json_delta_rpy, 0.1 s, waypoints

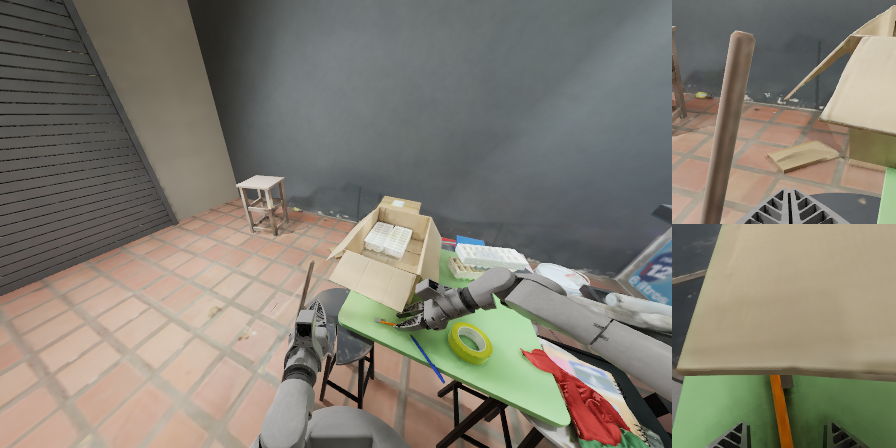R 448 -202 33, 24 55 -80, 91 -41 0, 39. L 448 83 119, 95 -6 -31, -6 -100 0, 0. Base. Camera 44 23 664, 86 0 -51, 0 -100 0

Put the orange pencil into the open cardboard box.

{"right": {"position": {"x": -0.1, "y": 0.9, "z": -0.7}, "rotation": {"roll": -0.1, "pitch": 0.0, "yaw": 0.0}}, "left": {"position": {"x": 0.9, "y": 0.0, "z": 0.1}, "rotation": {"roll": -0.3, "pitch": -0.2, "yaw": 0.1}}, "base": {"forward": -0.4, "left": 0.0, "turn_left": 0.0}}
